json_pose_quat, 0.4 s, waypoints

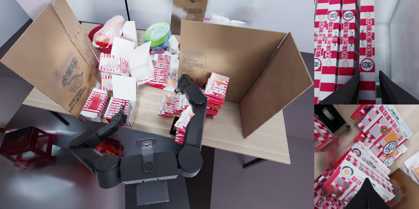R 596 -310 230, -6 12 -99, 88 47 0, 0. L 492 200 133, 55 -12 -83, -30 -95 -6, 29. Camera -158 -43 1390, 50 -3 -86, -11 -99 -2
{"right": {"position": [0.596, -0.310, 0.230], "rotation": [0.056, -0.513, -0.856, -0.034], "gripper": 0.000}, "left": {"position": [0.492, 0.200, 0.133], "rotation": [0.018, 0.943, -0.155, 0.294], "gripper": 0.029}}

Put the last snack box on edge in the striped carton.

{"left": {"position": [0.496, 0.193, 0.191], "rotation": [0.028, 0.941, -0.155, 0.300], "gripper": 0.028}}
